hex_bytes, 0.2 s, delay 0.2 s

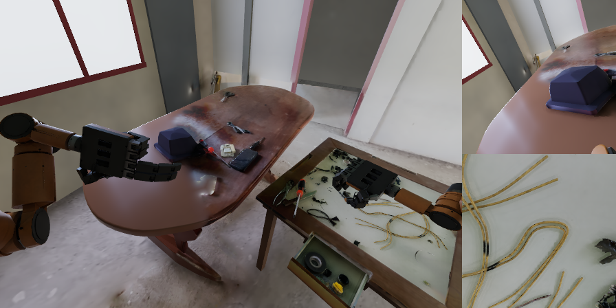R 509 661 597, 5 99 12, -1 12 -99, 41, tips -95 -76 147, -105 -125 148, -72 -132 148, -37 -90 42, -19 -109 35. L -307 434 544, 2 53 85, 95 -27 15, 151, tips -94 46 167, -183 208 115, -160 232 110, -37 91 42, -19 109 35. Base. Camera 739, 1 60 80, 100 -1 0

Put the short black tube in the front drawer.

4BDB418238397B74E0BC5800800800800800800800800800800800800800800800800800800800800800000800800800800800800800800800800800800800800800800800800
